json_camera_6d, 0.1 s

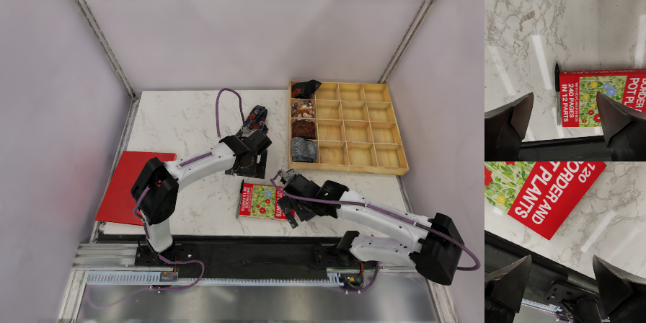R 201 175 901, -11 18 98, 85 -49 18, 83. L 14 43 961, 9 10 99, 99 11 -10, 84. Camera 955, -3 -49 -87
{"right": {"position": [0.201, 0.175, 0.901], "rotation": [-0.513, -0.853, 0.097, 0.852, -0.491, 0.183], "gripper": 0.083}, "left": {"position": [0.014, 0.043, 0.961], "rotation": [0.123, -0.988, 0.093, 0.989, 0.114, -0.099], "gripper": 0.084}}

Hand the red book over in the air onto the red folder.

{"right": {"position": [0.193, 0.174, 0.886], "rotation": [-0.689, -0.723, 0.053, 0.725, -0.685, 0.071], "gripper": 0.084}, "left": {"position": [0.014, 0.043, 0.961], "rotation": [0.124, -0.988, 0.094, 0.989, 0.115, -0.098], "gripper": 0.084}}
